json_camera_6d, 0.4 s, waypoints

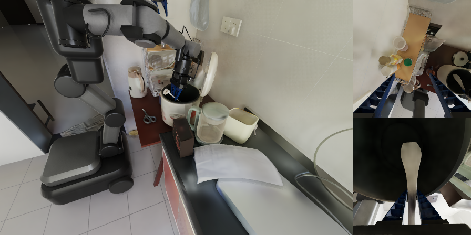R -14 -121 842, -23 82 52, 58 54 -61, 24. L -101 -731 983, 21 51 83, 64 57 -51, 89. Camera 695, 2 -75 -66
{"right": {"position": [-0.014, -0.121, 0.842], "rotation": [0.783, -0.164, 0.600, 0.579, 0.543, -0.608], "gripper": 0.024}, "left": {"position": [-0.101, -0.731, 0.983], "rotation": [0.739, -0.642, 0.203, 0.639, 0.573, -0.513], "gripper": 0.089}}

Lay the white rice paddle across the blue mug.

{"right": {"position": [-0.008, -0.190, 0.785], "rotation": [0.618, -0.486, 0.617, 0.785, 0.422, -0.454], "gripper": 0.000}, "left": {"position": [-0.101, -0.731, 0.983], "rotation": [0.739, -0.643, 0.201, 0.639, 0.573, -0.513], "gripper": 0.090}}
